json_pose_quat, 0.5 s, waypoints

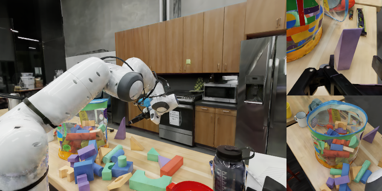R 716 154 128, -10 88 -46, 99 12 2, 66. Camera -185 -469 450, 85 50 -14, 50 -86 -4
{"arm": {"position": [0.716, 0.154, 0.128], "rotation": [0.383, -0.565, -0.642, -0.350], "gripper": 0.066}}

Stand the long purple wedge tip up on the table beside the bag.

{"arm": {"position": [0.713, 0.154, 0.128], "rotation": [0.389, -0.561, -0.645, -0.344], "gripper": 0.065}}
